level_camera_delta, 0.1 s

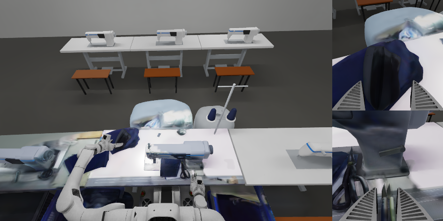R 212 1281 398, 10 67 74, 99 0 -13, 41. L -471 1201 674, 23 76 61, 94 -1 -34, 98. Camera 1319, -2 75 66, 100 2 0

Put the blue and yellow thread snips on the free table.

R499500500500500500499 L501485492499500501502
